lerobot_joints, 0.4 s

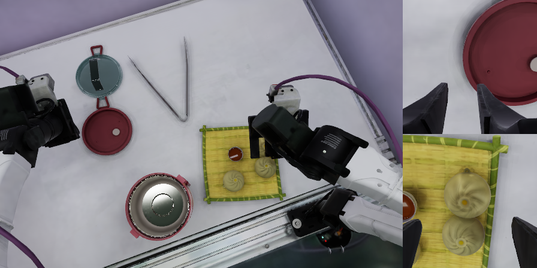R joints 31 68 47 -47 20 40, 222 -215 106, 47 -12 -88, -23 -97 1, 81. L joints -5 106 81 -35 0 -1, 429 267 99, 48 -4 -88, -7 -100 0, 28. Camera 156 -4 755, 22 -8 -97, -34 -94 0
{"right_j1.pos": 30.9, "right_j2.pos": 67.9, "right_j3.pos": 46.8, "right_j4.pos": -46.8, "right_j5.pos": 20.4, "right_j6.pos": 40.4, "right_grip.pos": 100, "left_j1.pos": -5.2, "left_j2.pos": 106.1, "left_j3.pos": 80.7, "left_j4.pos": -34.9, "left_j5.pos": -0.1, "left_j6.pos": -1.2, "left_grip.pos": 35}

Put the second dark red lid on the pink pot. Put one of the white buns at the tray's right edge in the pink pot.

{"right_j1.pos": 31.5, "right_j2.pos": 71.3, "right_j3.pos": 41.3, "right_j4.pos": -40.0, "right_j5.pos": 23.1, "right_j6.pos": 47.5, "right_grip.pos": 100, "left_j1.pos": -5.3, "left_j2.pos": 108.5, "left_j3.pos": 75.8, "left_j4.pos": -27.2, "left_j5.pos": 0.1, "left_j6.pos": -1.2, "left_grip.pos": 34}
